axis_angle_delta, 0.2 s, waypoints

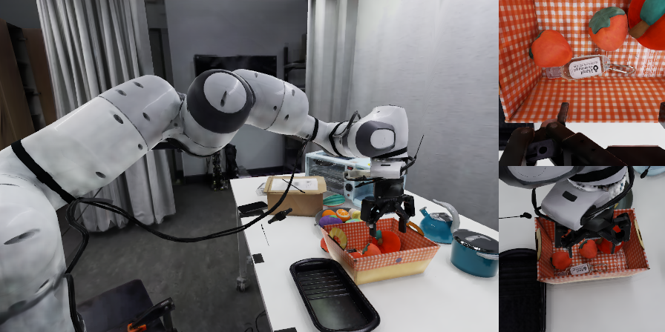R 748 -166 130, -8 -13 -99, 89 -45 -1, 88. Camera 84 -421 508, 58 77 -26, 79 -61 -4

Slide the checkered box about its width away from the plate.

position: -0.6 -1.1 -5.3; rotation: 0.28 -0.94 0.19 0.7
